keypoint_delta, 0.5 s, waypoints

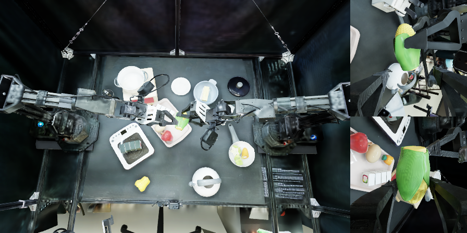R 28 743 225, -82 57 2, -56 -81 16, 39. L -17 713 195, 83 56 -2, 54 -81 -23, 61. Camera 972, 0 96 29, 100 0 0

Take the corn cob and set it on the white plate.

R500500500488483503512517496 L540529501500502503499502497
